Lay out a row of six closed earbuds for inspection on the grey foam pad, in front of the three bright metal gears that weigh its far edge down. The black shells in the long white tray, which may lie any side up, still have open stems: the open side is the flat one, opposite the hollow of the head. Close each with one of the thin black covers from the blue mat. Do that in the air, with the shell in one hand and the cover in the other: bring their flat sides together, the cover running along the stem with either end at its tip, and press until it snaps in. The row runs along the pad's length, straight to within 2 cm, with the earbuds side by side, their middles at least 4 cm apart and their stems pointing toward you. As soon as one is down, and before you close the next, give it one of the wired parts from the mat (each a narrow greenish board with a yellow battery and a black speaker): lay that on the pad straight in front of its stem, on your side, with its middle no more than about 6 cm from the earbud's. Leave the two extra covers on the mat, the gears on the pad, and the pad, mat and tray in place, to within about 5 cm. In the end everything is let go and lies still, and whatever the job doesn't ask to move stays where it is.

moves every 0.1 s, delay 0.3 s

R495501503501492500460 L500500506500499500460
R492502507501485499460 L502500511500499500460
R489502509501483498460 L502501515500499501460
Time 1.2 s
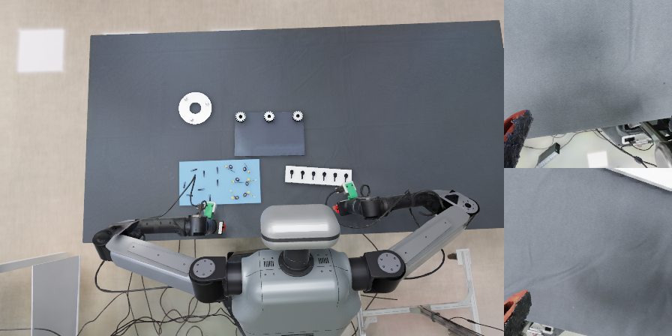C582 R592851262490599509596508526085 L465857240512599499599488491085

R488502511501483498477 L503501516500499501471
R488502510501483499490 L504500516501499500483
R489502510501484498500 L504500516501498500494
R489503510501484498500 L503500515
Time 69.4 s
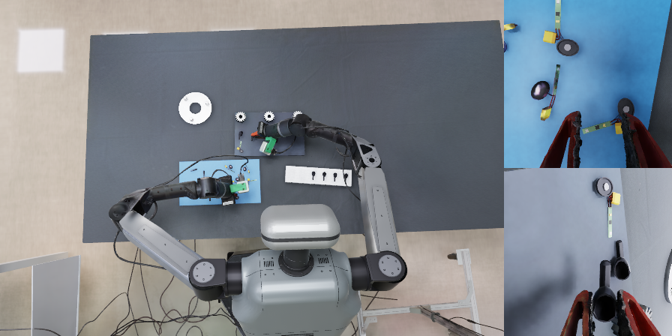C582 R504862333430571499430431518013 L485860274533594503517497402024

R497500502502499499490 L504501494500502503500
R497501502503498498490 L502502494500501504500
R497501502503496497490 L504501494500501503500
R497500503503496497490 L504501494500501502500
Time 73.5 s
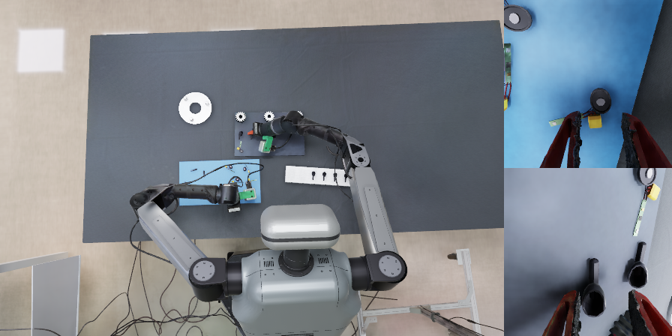C582 R502866335438579499421438497027 L486866268506600501516500401024

R506492503 L501501501
R506492503 L501501500500501501500
R505493502 L501501500
R505493502 L502501500
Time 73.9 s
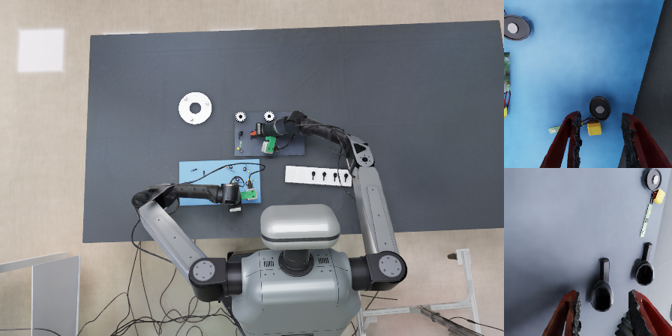C582 R505865335439579498421439498027 L487866268506600501516500401024

R505494502
R504494503 L500501500
R504494503 L500501501
R503493502 L500501501
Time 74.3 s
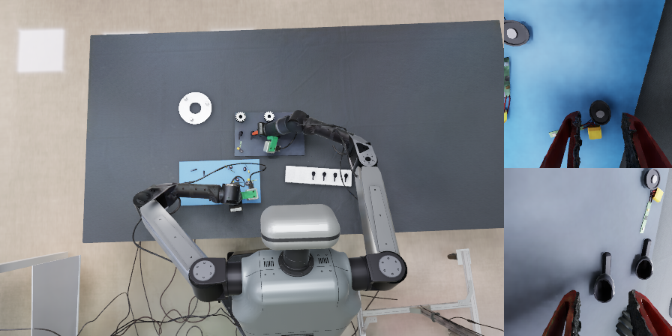C582 R507864334439579498421439498027 L487866268506600501515500401024

R503493502 L501501500499501500500
R503494502
R502496502 L501502500
R501496502 L501502500
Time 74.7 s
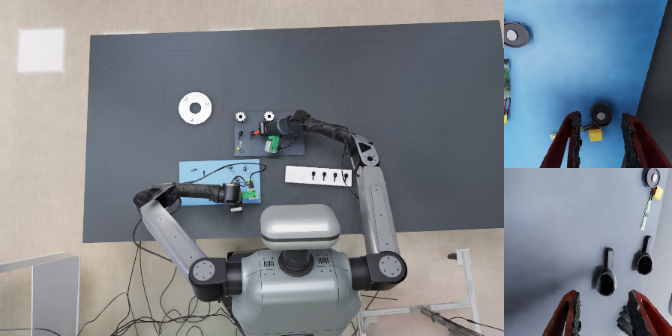C582 R508863335439579498421439498027 L487867268505600501515500401024

R500496502 L501502500
R500496502 L502502500
R500496502 L502503500
R500497501 L501502500
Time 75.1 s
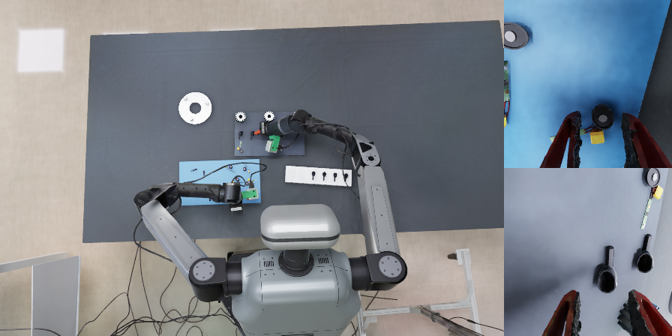C582 R508863335439579498421439498027 L487867268505600501515500401024

L501503499
L501503500
L501503499
L501501500
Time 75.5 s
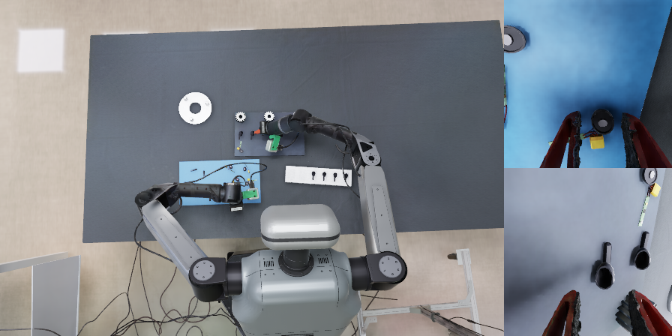C582 R508862335439579499421439497027 L487869269505600501515500401024

hold
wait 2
L500501500500500500476
L500501500500500500476
L500501497499500500488
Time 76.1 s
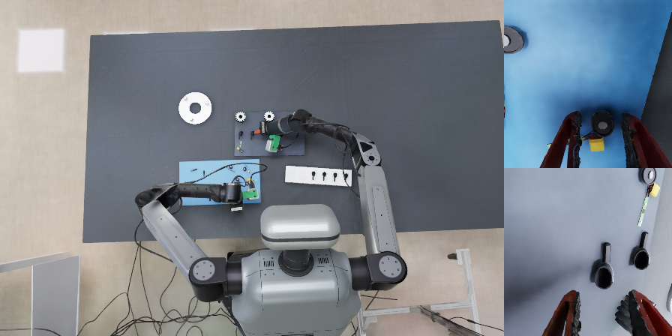C582 R508862335439579499421439497027 L487869268505600500514500401024

L501501497499501500488
L500501497499500500488
L500501498
L500501498
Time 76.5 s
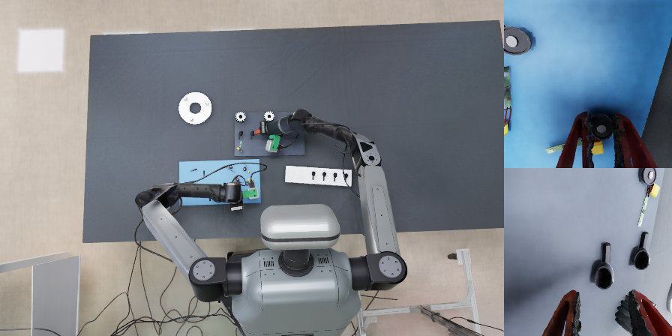C582 R508862335439579499421439497027 L487869269505600502514501401013

L500501498
L500501498
L500501498
L500501498
L500501498
L500501498
L500501498
L500501498
L500501498
L500501498
L500501498
L500501498
L500501498
R505498497 L501496498
R509496493 L501491499
R513497493501500499500 L501486503
R514497494501500497500 L501484509
R513497493500500496500 L502484512503502500490
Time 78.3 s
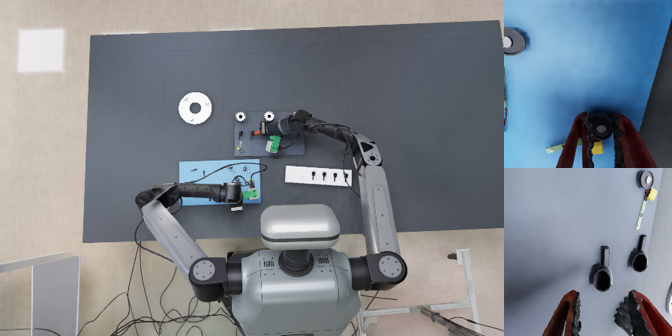C582 R510861333439579499421438498027 L488868268505600498515498401013

R512497492500500496500 L503485513503502500490
R513498492500501496500 L504486515503502500490
R513499492500501496500 L504488517503502501490
R513498493500500496500 L504490517503502501490
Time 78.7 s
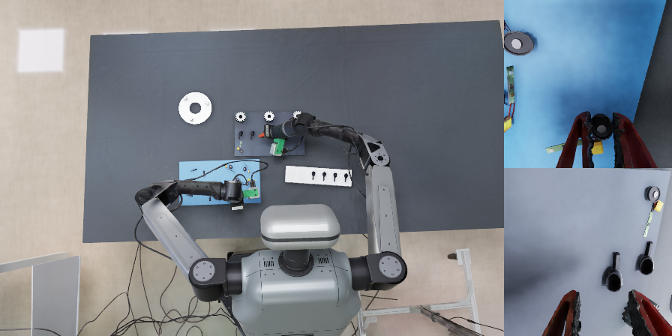C582 R514860330442581499419442498027 L488865270505600499514498401013

R513498492500500496500 L504492518
R513499493500500496500 L504493518502502501490
R513500492500500495500 L504493518
R513500492500501495500 L505494518
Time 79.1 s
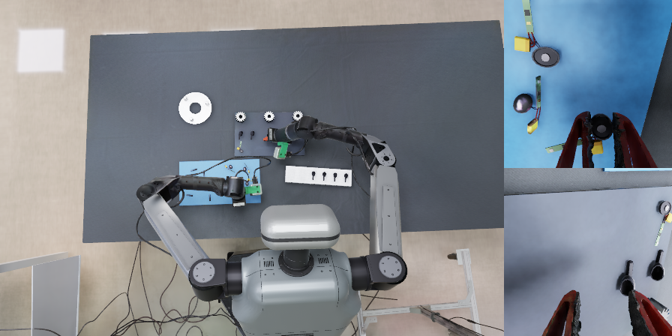C582 R519859326447585499415447499028 L490862274504600499512498401013

R512500492500500496500 L504495518
R513501492500500496500 L504495518502502501490
R513501492500500496500 L505495518502502501490
R512501492500500496500 L505495518503502500490
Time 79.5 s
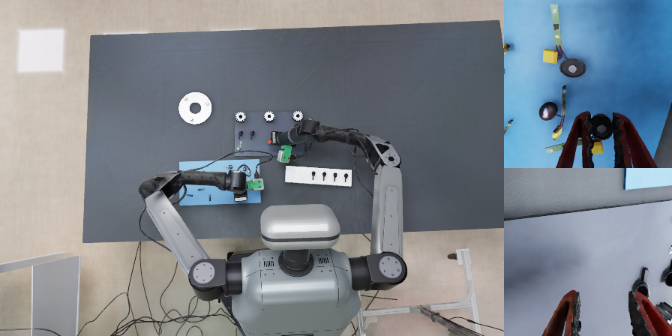C582 R523859323452588499412452500027 L492862278504600499511498401013

R512502492500501496500 L505495517503502500490
R512502492500501496500 L504495517
R513502491500500496500 L505495518
R513502490500500496500 L505495518502502501490
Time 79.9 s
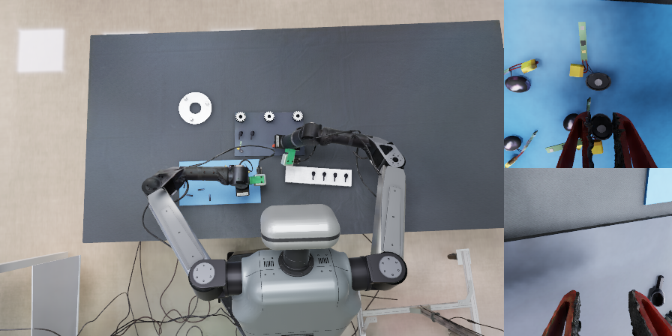C582 R528860320457590500410457500028 L494862283504600499508499400013

R513503490500500496500 L504495518
R513503491500500496500 L505495517
R513503491500501496500 L504495517502501501490
R512503490499501496500 L505495517
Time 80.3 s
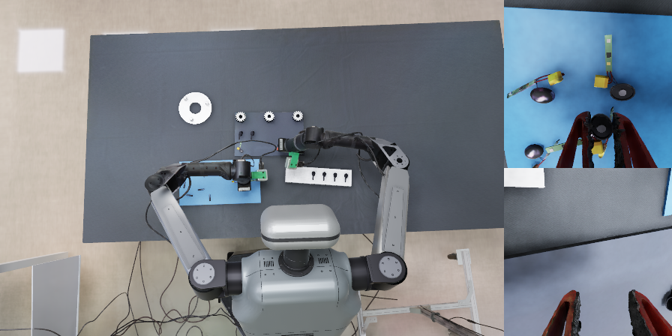C582 R534859317463593500407463500027 L496862288503600499507499400013

R512504489499500496500 L505494518502502500490
R512504489499500496500 L505494518502502500490
R513504489499500496500 L504494518
R513504490500501495500 L505495517502502501490
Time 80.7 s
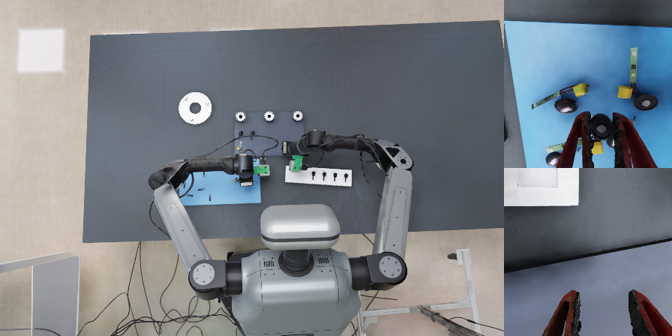C582 R538859314467594501406467501028 L497862293503600498505498400013

R512504489500501495500 L505495517502502501490
R511504488499500496500 L505494517
R512504489499500496500 L505494517502501501490
R513504490499501496500 L504494518502502501490
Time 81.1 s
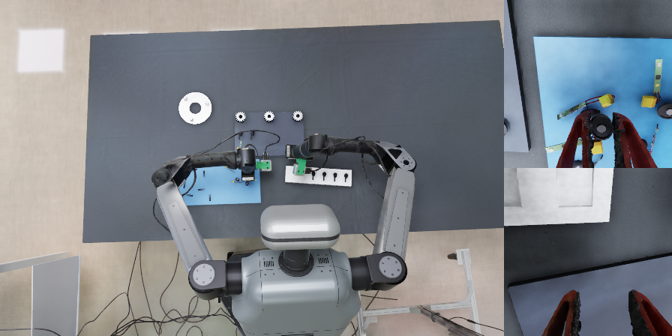C582 R543860311473596501404473502028 L499862297502600498504498400013

R512504489499501496500 L505494517502502501490
R512504489499500496500 L505494517
R512504489500500496500 L505494517502502500490
R513504489500501496500 L505495517502502500490
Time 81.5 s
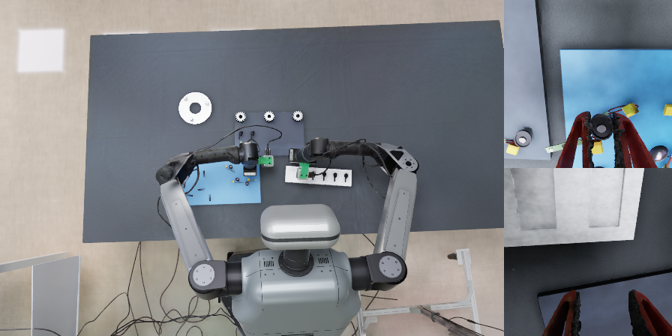C582 R548861307479598501402479503028 L501862303501600498502498400013

R513504488499500496500 L504495518
R512504489499500496500 L505496517502501501490
R512504490499501496500 L505496516502502501490
R507503493 L503495512
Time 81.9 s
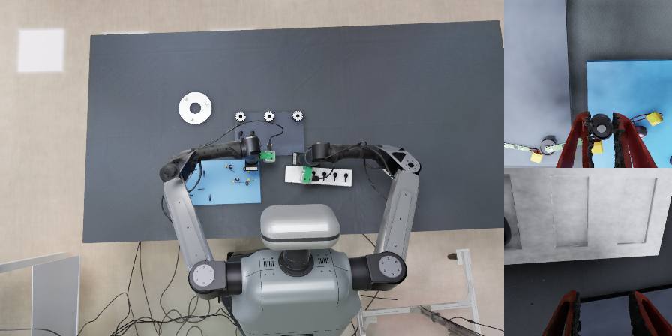C582 R552861304484599501401484504028 L503863307502600498501498400013

R507503493500500498500 L503496511
R509503492500500497500 L502497513
R508504492499500497500 L502496512
R507503493499500497500 L502496510502501501490
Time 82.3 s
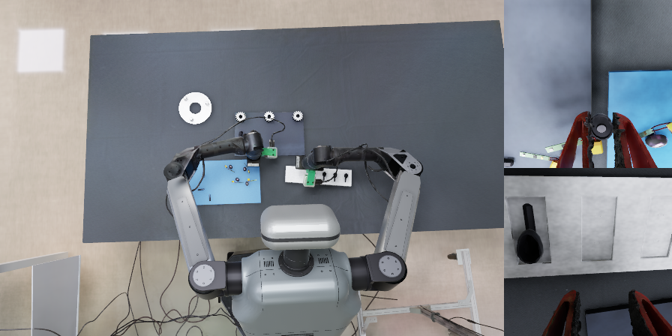C582 R556861301488599502401488504028 L504863311501600498499498400013

R507503493 L501496508
R507503493500501498500 L501496508
R506503494 L500496508
R504503495499500498500 L500496507
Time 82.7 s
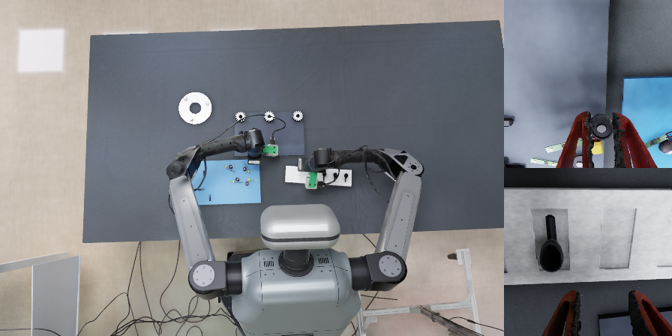C582 R558862299491600501400491504028 L505864313501600498499498400013

R504503495 L500497507
R503503496 L500497507
R504503495 L500497507502501501490
R504502495500500498500 L500497507
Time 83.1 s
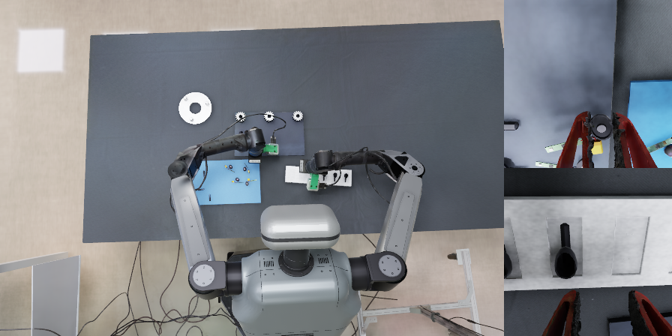C582 R560862298494600502400493505028 L505864314501600498499498400013

R504502495 L500498506
R502503495 L500499506
R503503495499500499500 L500499506
R504503496 L500499505501502500490
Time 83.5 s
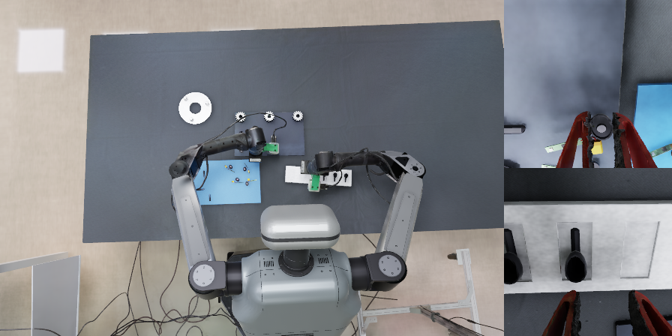C582 R561862297495600502400495505028 L506865315500600499498499400013

R503502496 L500498504
R503502496 L500499504
R503502496499500498500 L500499505
R503503496 L500499504
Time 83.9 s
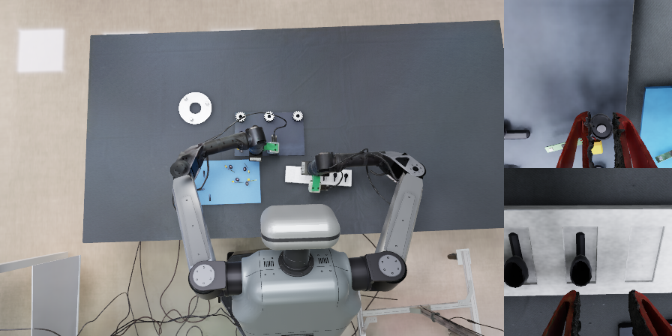C582 R562862296496600502400496505028 L506866316501600499497499400013

R502503496 L499499504
R502503495 L499499504
R501502495 L499498504
R502502496499500499500 L499498504
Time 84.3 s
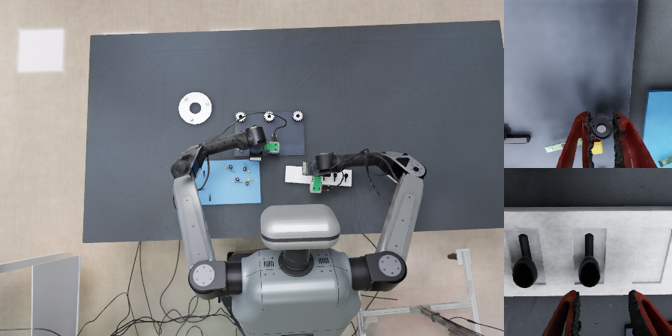C582 R563862296497600502400497506028 L506867316501600498497498400013

R503503496500500498500 L499499505
R504503496 L499500505
R502503495 L500500504
R503502496 L500499503
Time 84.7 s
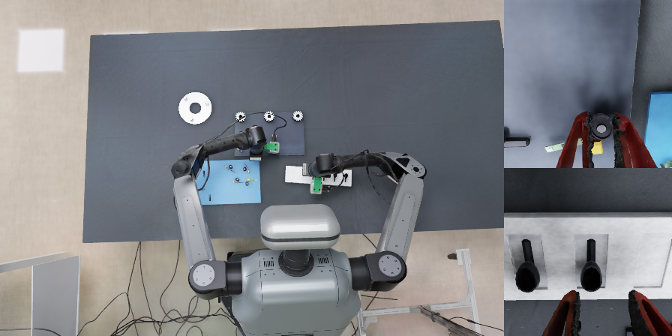C582 R564862295499600502400498506028 L506867316501600498497498400013

R502502497 L500498503
R501502497 L500498504
R501502498 L500498503
R501502498 L500498503
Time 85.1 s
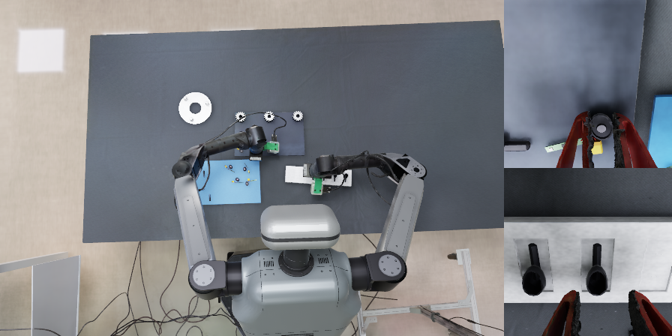C582 R565862294499600502400499505028 L506868317501600498497498400013

R501502498 L499498504
R500502499 L500498503
L500498503
L500498503
L499498500
hold
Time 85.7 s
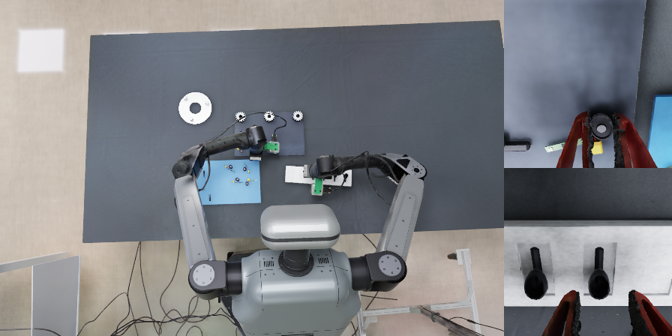C582 R565863294499600502400499506028 L506868318500600500497500400013

L499499500500500501514
L499499500500500501510
L500498500500500500507
hold
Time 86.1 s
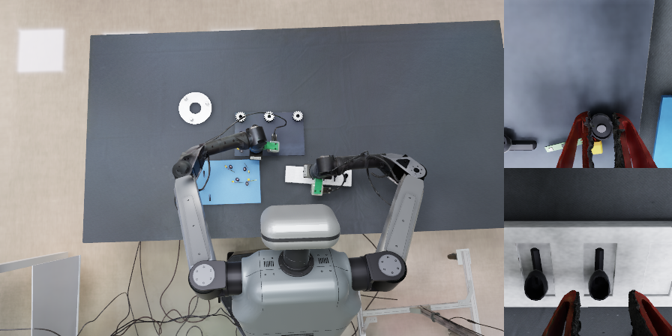C582 R565863294499600501400499506028 L506868318500600500497500400015

L499498501
L499497500
L500493500
L500488500
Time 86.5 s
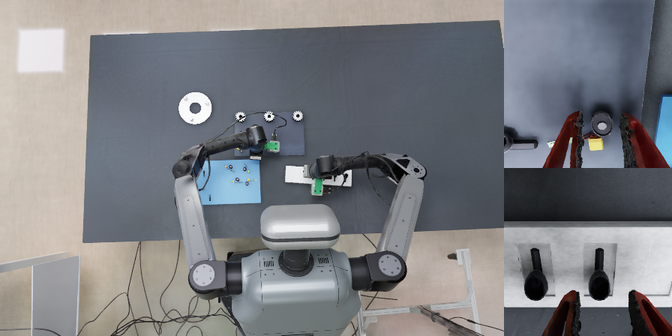C582 R565863294499600501400499506028 L506868318500600500496500400022

L500486500
L499485501
L498486501
L498486501
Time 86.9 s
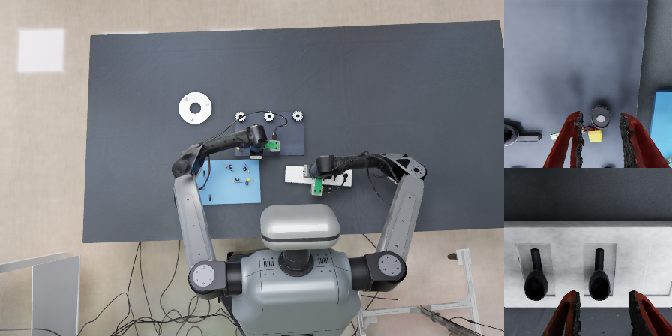C582 R565863294499600501400499506028 L507864318500600500496500400022

L498486501
L498486501
L498486501
L497486501
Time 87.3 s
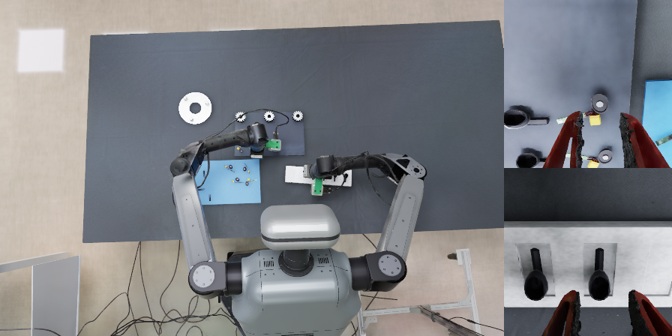C582 R565863294499600501400499506028 L507858318500600500496500400022

L498486500
L498486500
L498491501
L497496501
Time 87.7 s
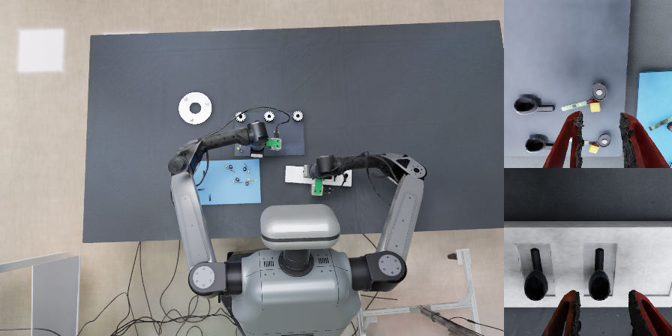C582 R565863294499600501400499506028 L507854318500600500496500400022

L498499500
L498500499
hold
hold
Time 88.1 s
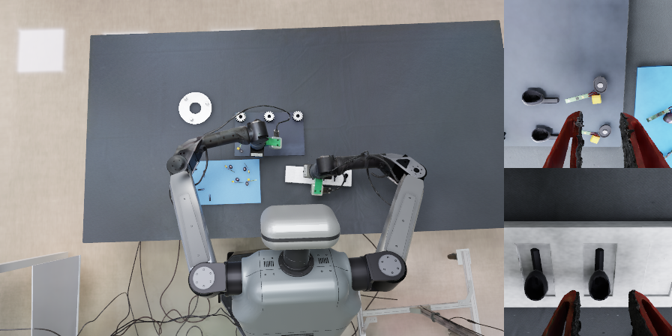C582 R565863294499600501400499506028 L507851318500600500496500400022

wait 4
L495502499
L480508494500498500500
L460516487500497499500
L440524477499495499500
L425528466499493500500
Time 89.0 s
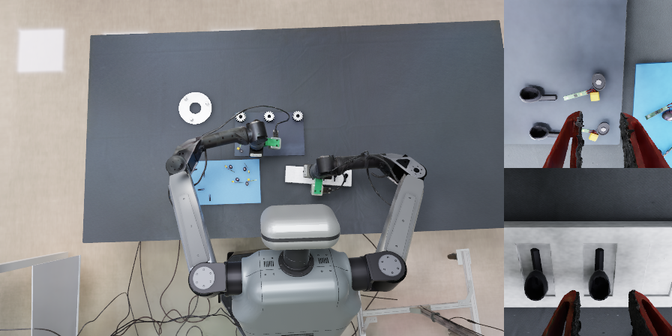C582 R565863294499600501400499506028 L505851317500600501496501400022

L419527456499492501500
L419523447498492501500
L424518441498493501500
L432512441499493501500
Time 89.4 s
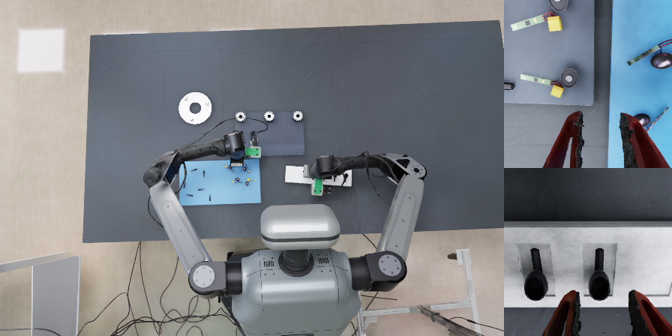C582 R565863294499600501400499506028 L477861303501600501503501400022

L443506445499494501500
L457502455499495501500
L474501471499497501500
L488501486
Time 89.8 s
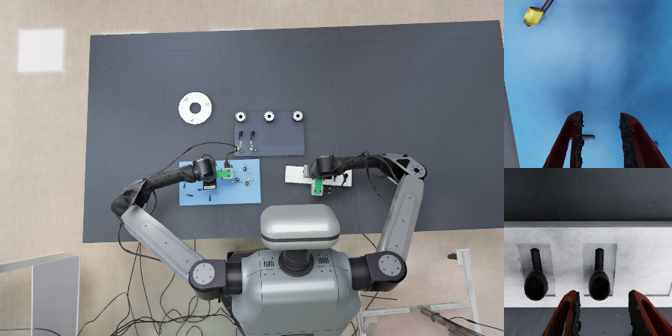C582 R565863294499600501400499506028 L455864282500600501510501400022

L498501496
L501502499
L502502499
L502502499
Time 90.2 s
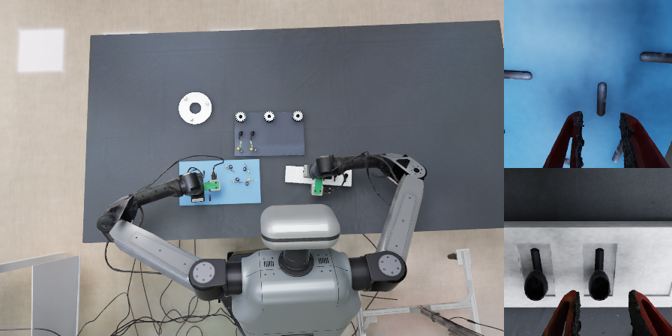C582 R565863294499600501400499506028 L450864276499600500512500401022

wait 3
R501501500500501499500 L500501501
R501503500 L500503501
R500504500 L500504501
R500504500 L501504501
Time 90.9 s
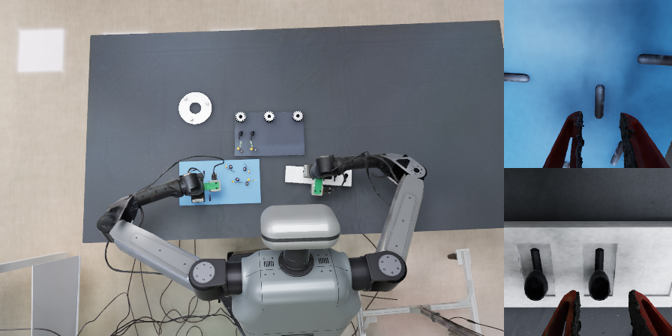C582 R565863294499600502400499506028 L450864276499600500512500401022

R500504501 L501504502
R500504501 L501504502500499500500
R500503501 L501503501
R500503500 L500503501
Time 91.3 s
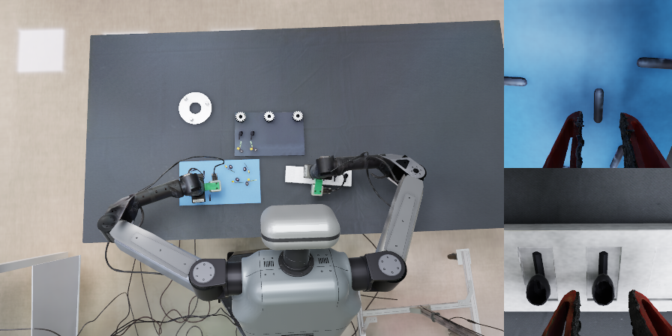C582 R566864294500600502400500507028 L450865276500600500512500401022

R500503501 L500504501
R499503500 L500503501
R499503501500501500500 L501503501
R499503501 L500504502
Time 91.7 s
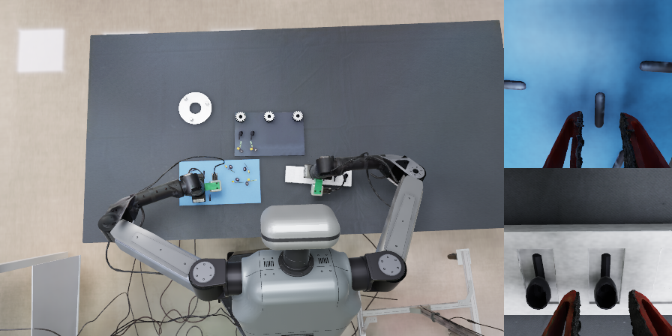C582 R566865294500600502400500507028 L451867276500600500512500401022

R499502501 L500503501
R499503500 L500503501
R499504500 L500504501
R499503500 L501503501
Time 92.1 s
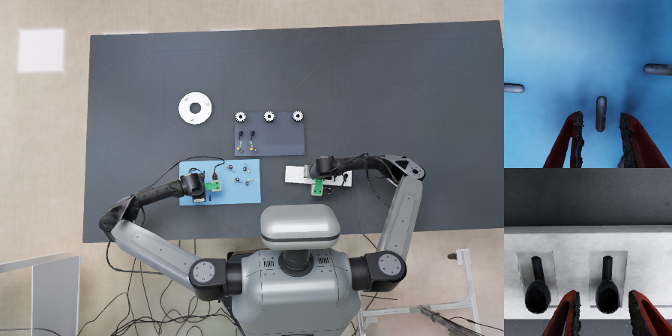C582 R566866294500600501400500507028 L451867276500600500512500401022

R499503501 L501503501
R499503501 L500504501
R499503500 L500503501
R498501500
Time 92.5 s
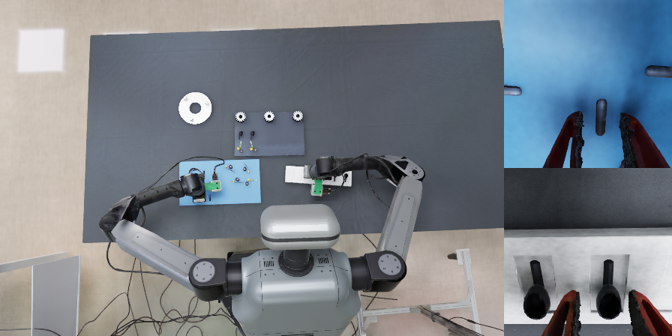C582 R566867294500600502400500507028 L451868276500600500512500401022

R498501501
hold
hold
hold
hold
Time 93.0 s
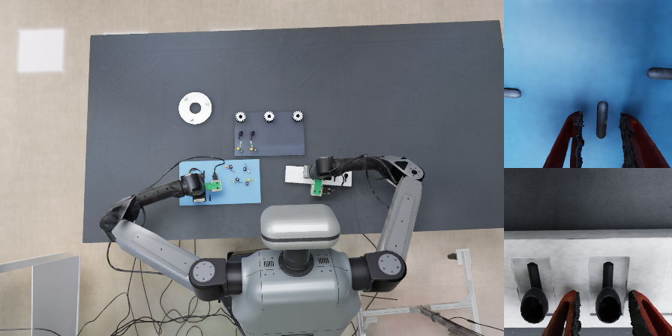C582 R566868294500600501400500507028 L451869277500600500512500401022

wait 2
R500500500500500500495 L500501501500499500495
R500500500500500500495 L500501500500499500495
R500500500500500500490 L500501501500500500490
R500500500500500500490 L500501500500500500491
R500500500500500500491 L500501500500500500493
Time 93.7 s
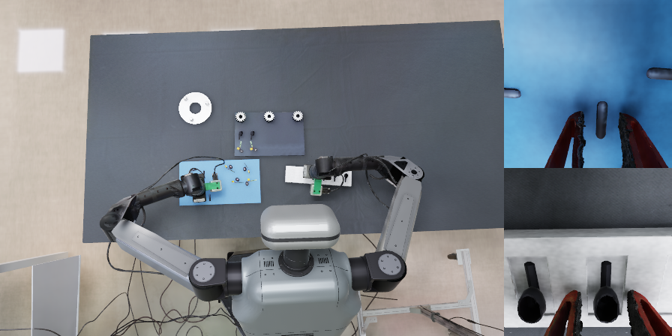C582 R566868294500600501400500507024 L451869277500600500513500401019

R500500500500500500493 L500501500500500500495
R500500500500500500494 L499501499500500500495
R500500500500500500495 L500501499500500500495
R500500500500500500495
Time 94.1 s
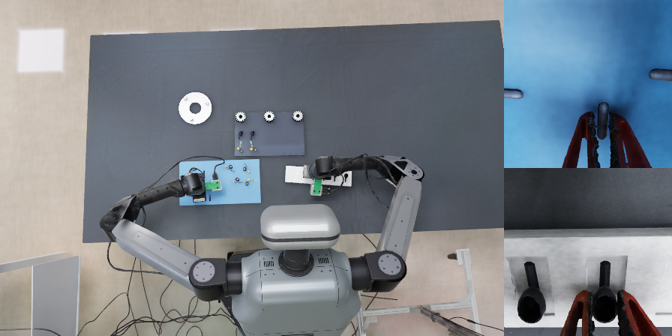C582 R566868294500600501400500507014 L451869277500600500513500401006

R500500500500500500505
R500495500500500500490 L500495499
R500490500 L500489500
R498487501500502502490 L503485501500500497496
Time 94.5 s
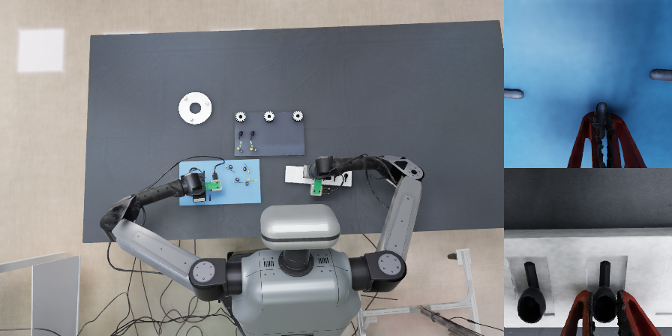C582 R566868294500600501400500507013 L451869277500600500513500401005

R495485503500503504490 L506483504500500495496
R493487503500506507490 L506483507501500493496
R493488504500509509490 L507484508502500491496
R494490503499509509490 L507486508501500491496
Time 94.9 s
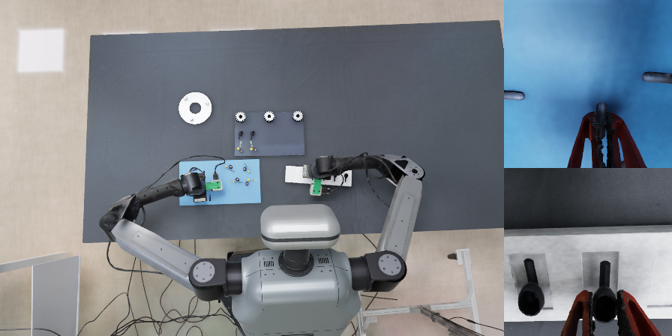C582 R564865294497600500400497509013 L452866277503600499513499401005

R493491504499509509490 L507487508501500491496
R492492504498509510490 L508488509502499491496
R491492504498509510490 L507490509501499491496
R492494505498510510490 L508491509501500491496
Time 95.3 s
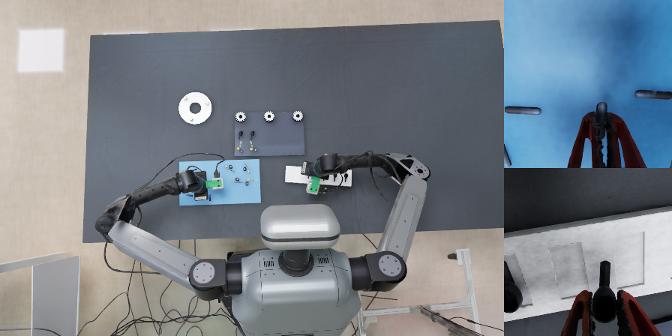C582 R559861295484599500404484522013 L458862279518598500510498401005

R492494505498510510490 L508491510501499491496
R492495504497509509490 L509491509501499490496
R492496504496509509490 L508491509501499491496
R492497505496510510490 L508492508501499491496
